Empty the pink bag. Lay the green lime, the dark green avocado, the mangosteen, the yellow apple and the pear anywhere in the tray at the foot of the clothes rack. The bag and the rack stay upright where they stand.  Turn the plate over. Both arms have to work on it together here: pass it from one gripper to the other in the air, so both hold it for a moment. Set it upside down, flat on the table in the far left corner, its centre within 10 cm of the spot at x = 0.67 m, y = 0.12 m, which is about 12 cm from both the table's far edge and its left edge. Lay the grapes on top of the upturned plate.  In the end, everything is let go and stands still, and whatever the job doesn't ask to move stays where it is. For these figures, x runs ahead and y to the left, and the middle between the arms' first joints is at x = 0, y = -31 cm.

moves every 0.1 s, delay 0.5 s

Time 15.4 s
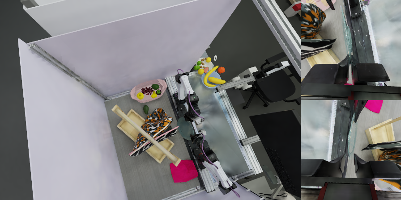C577 R588806271512572432412476459031 L595817243475562575596526511003

R498496513503500501500 L499494501
R492481522503502501500 L500490496501497498498
R485465528502504501500 L502487492502494494498
R470454529500509502500 L503479480503484486498
R457455528501513503500 L504474470504476479498
R448460527502516505500 L505473460505469475498
R450460525501515505500 L507476455505465472498
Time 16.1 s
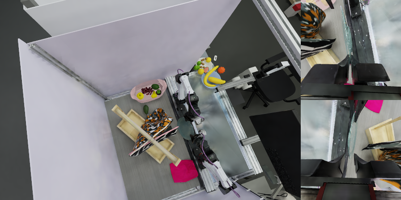C577 R587806272512573433412476459031 L595817243475562574596526511003

R455462521501513505500 L510484451505463471498
R458464517500512504500 L511489450505462470498
R459468515501510503515 L512493451506461472498
R460472514501509501515 L513494454508461473498
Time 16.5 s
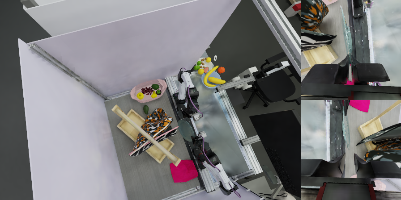C577 R577790277501569427408473473031 L595810238471562573596515525003

R458484513502508497522 L513496459510462476498
R457495511502506494512 L512496463512461478498
R454512512503504489519 L508498469514462481498
R452521511503502487512 L505498474515463484498
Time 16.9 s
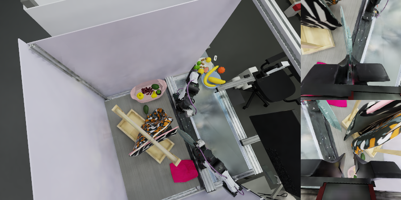C577 R558774284478564427406466498034 L594801225459563565580491559003

R451530512503499486519 L497497477516463489498
R451534513503497486512 L490496481517465492498
R454540513505495488509 L477495479517466497498
R458542514507493489500 L467495477517466501498
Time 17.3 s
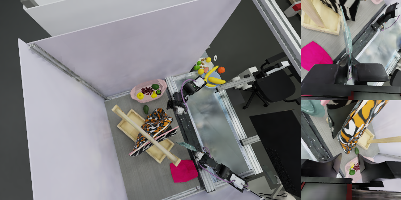C577 R539768290463565434408465517058 L595798210444565551545472585003

R462547513510490491500 L455495471516470505498
R462554513512488491500 L444496467514474507498
R464561514515485491500 L436497459513476509498
R465566516518484492500 L430497453511479510498
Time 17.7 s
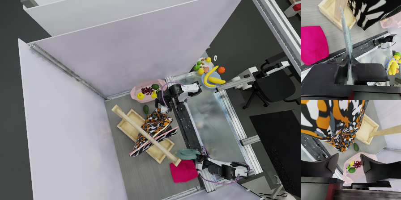C577 R518780297469575441405479523079 L592797200430565531501458591003

R468570516522481492500 L430498451511482512498
R472573515524478492500 L431497447509483514498
R477575513524477493500 L432499445508484515498
R484576509523476493500 L433500445508486516498
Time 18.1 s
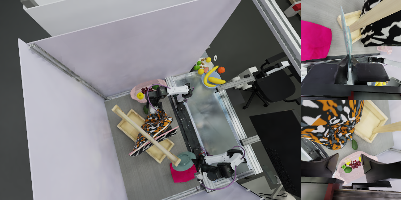C577 R504795301481583447402487514079 L581796188420560509469447579003

R493573506517481495500 L433503445508487517498
R497569504512486497500 L434505445508487517498
R501554504507491498500 L434510447508487518498
R500540501504494500500 L435508449508487519498
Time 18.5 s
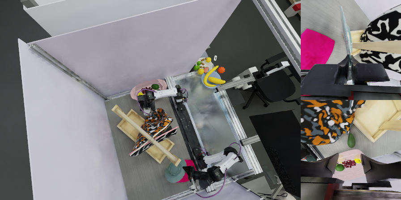C577 R492816306496593463400494497079 L562798173417556495455438564003

R500523498502496500500 L434511449508485520498
R504513498501497499500 L435514449509484521498
R507507497501498497500 L436518452510483522498
R511507498501498495500 L436520455511483523498
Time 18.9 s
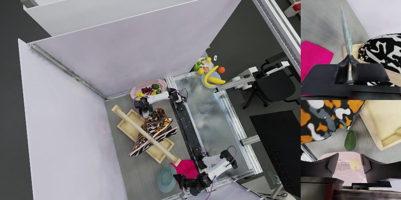C577 R489839308506597478402502480079 L544805156415551487450429550003

R513507499502498494500 L437520458513482525498
R514507499502498494500 L437519461514482526498
R513507499502498494500 L436514462514481529498
R511506500501499495500 L436507460514480532498
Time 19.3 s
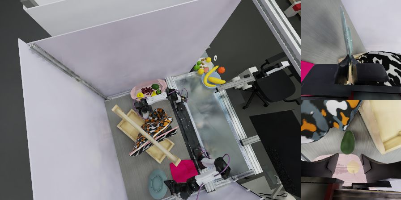C577 R486845309503598479403498478079 L525814142412543480452419534002

R509503501501500496500 L450504466512482529498
R507501502501500497500 L465502472510484524498
R504499501 L482495482506489517498
R502499501 L491490489503493511498
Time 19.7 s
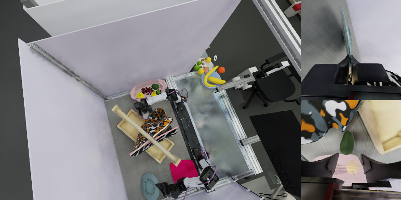C577 R487845308503598480403498477079 L508832131412538471458410511003

L495487494501496508498
L496486496499498507498
L495486497498499506498
L495487498498499506498
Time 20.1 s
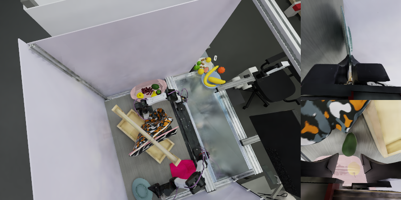C577 R489847308506598481403501476079 L493839122411523461477403495003

L496489498498499505498
L497493500499500504498
L498497501
hold
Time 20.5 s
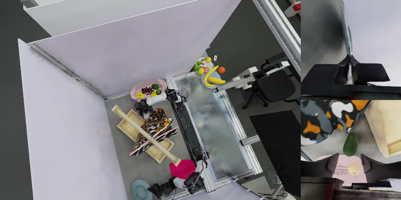C577 R490847308507598481403503476079 L492840121412522457480402490003

hold
hold
hold
hold
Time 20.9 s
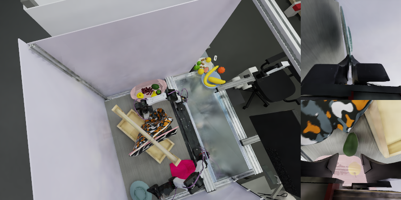C577 R490847308507598481403503476079 L491836120412517456485401492003

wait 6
R499502501499503501500 L501506500
R499505503499505501500 L501510500
R499512504499507501500 L501520500500500498498
R500520506500509500500 L501528500
R502530506500508500500 L503528501501500496498
R501536504500507500500 L505524502502500494498
R500536504500506500500 L508525504505500489498
R498533503499505500500 L510530505507500484498
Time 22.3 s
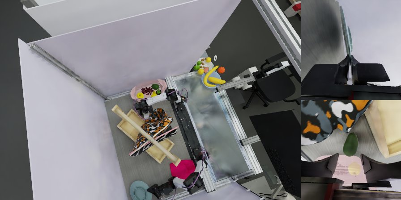C577 R489847308507598481403502476079 L491838120412517456485401491002

R497521503499504501500 L511535505510500480514
R498513503499504502500 L513541506512500476507
R499507503499504501500 L515544508513500474516
R501506504499504500500 L514534507511500476508
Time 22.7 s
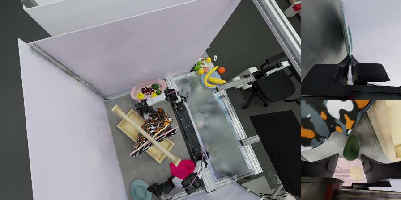C577 R491854308507598481402503480079 L491842120412517456486401491003

R502504504500504500500 L515521508508500481518
R502504504500504500500 L517512509506500485512
R503504503500503499460 L524506512503500489519
R501502502500502500460 L529505514502501491512
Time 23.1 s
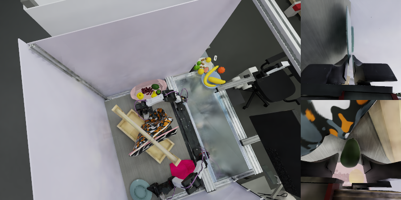C577 R490860308506598481402503480079 L492849120414529458475404485012

R500500501499501500460 L536500518502501492512
R501500500500500500469 L538495519502501493500
R501500500500500500470 L539481518501501494500
R501500500500500500470 L540473518501500495500
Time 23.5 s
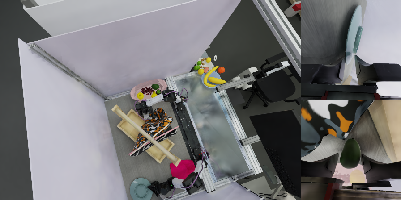C577 R490861309506598481402503482074 L494855122419543460463410478032

L537481517501500493500
L533494516502501491500
L526513512504501489500
L524527510505501487500
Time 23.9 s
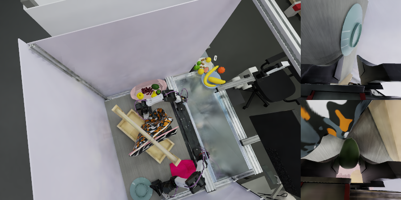C577 R490861309506598481401503484059 L500851125420545461461411478045

L522532509505500487500
L521530508504500488500
L519527507504500489500
L519525507504501489500
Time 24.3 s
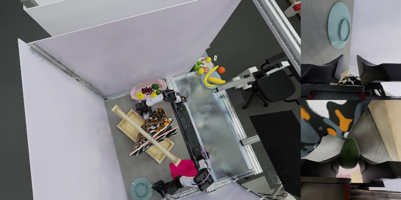C577 R490861309506598481401503484059 L505836128417538459467408481045

L516522506503501491500
L512514504502500493500
L507507501501500496500
L503502500
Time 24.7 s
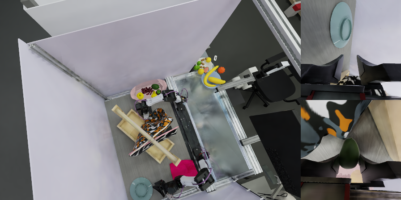C577 R490861309506598481401503484059 L507837129418541460464409480045

hold
hold
hold
hold
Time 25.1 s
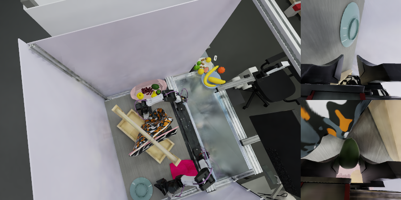C577 R490861309506598481401503484059 L511843131422548461457413478045

L499499499
L499499499
hold
hold
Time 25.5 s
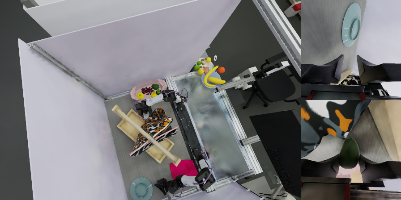C577 R490861309506598481401502484059 L511843131422550461456413477045

hold
hold
hold
L499499499
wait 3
L498499500
R499496500 L498499500
R499492500
R499479500
R499466500
R497444498499501501490
R492424495497503503490
R479424483492511507490
R473435473486518508490
R465458459481526509490
R456472450479532511490
R446476439477535513490
R436475428477536516490
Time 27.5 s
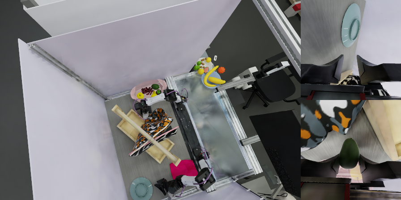C577 R488850309505598480401502485059 L511843131422549461456413478045

R432474421475537517490
R433472419474539517490
R433473425475541518490
R432472431476544520490
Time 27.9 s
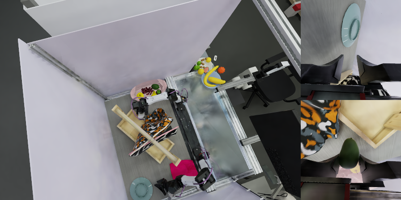C577 R479838302490595469401493510059 L511843131422549461456413478045

R431482447480543523490
R432490461484542524490
R436509474488533522490
R441524483491526519490
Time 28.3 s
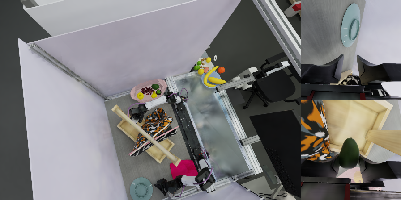C577 R464835282468586460411487543059 L511843130422549461456413478045

R449530486493516516490
R456531486494510514490
R465519486495506512490
R470507487495504512490
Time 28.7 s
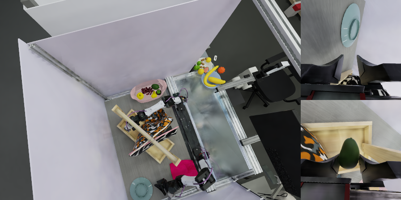C577 R451837268444576466434484573059 L511843130422549461456413478045

R475493488496503511490
R478485489496502511490
R481485490496502509490
R481485490496502509490
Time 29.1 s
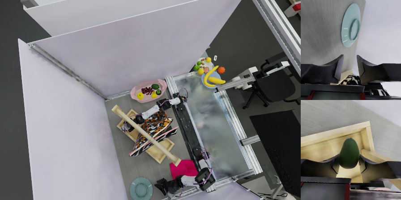C577 R441853266435572474447482583059 L511843130422549461456413478045

R482485491497502509490
R482485491497502509490
R484486491497502508490
R488487492497501506490
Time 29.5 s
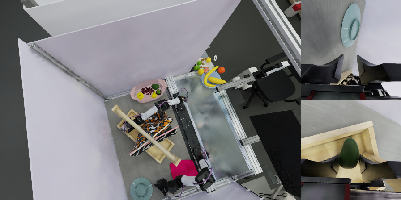C577 R439856266434570474448481583059 L511843130422549461456413478045

R493489494498500504490
R498493496
R501498498
hold
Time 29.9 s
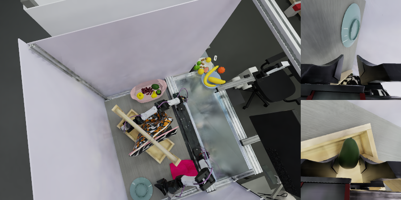C577 R437856265431568475450480584059 L511843130422549461456413478045

hold
hold
hold
hold
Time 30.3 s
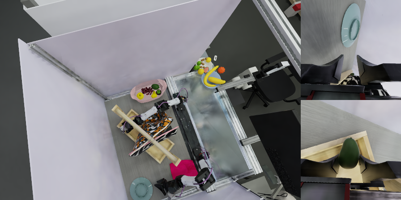C577 R434853263428564474451480585059 L511843130422549461456413478045

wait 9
R501501501500500500514
R501500501500500500513
R501500501500500500512
hold
hold
hold
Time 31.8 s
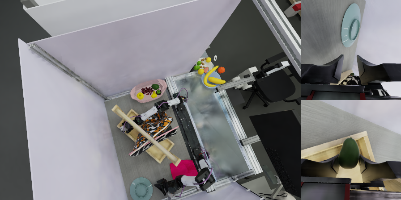C577 R434853263428564474451480585059 L511843130422549461456413478045

hold
R502492501
R504484501
R510465504
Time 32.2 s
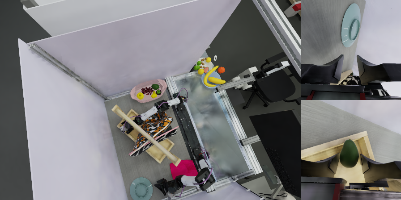C577 R434853263428564474451480585071 L511843130422549461456413478045

R515444505
R520424511498505503500
R523414516497509504500
R530422530495521504500
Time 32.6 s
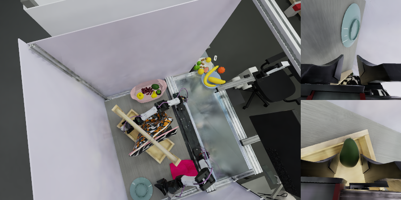C577 R435854264428565474451480585071 L511843130422549461456413478045

R535436542494530503500
R538451555493538503500
R537457562492541504500
R535459568492541506500
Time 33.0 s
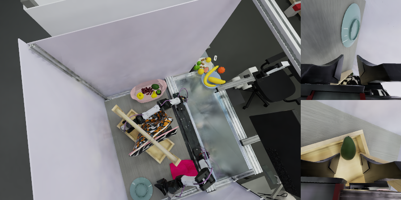C577 R438841266427564474452480585071 L511843130422549461456413478045

R534457571492540507500
R531459577495537505500
R530463581497533502500
R527474589502525494500
